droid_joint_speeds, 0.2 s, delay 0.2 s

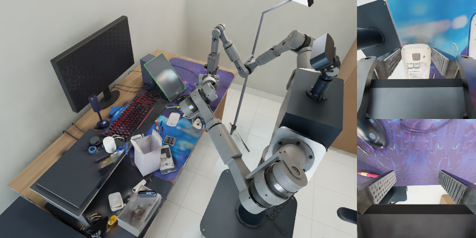R joints -61 79 118 -106 18 141 -2, 453 -426 102, -1 -4 -100, -1 -100 4, 81. L joints -23 112 29 -47 -140 60 -149, 400 -93 37, 0 -4 -100, 98 -20 1, 61. Camera 99 753 1010, 31 -62 -72, -89 -45 0

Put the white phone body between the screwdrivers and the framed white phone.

[0.00, 0.00, 0.00, 0.00, 0.00, 0.00, 0.00, 0.00, 0.10, -0.06, -0.27, -0.04, 0.37, 0.05, 1.92, 0.32]
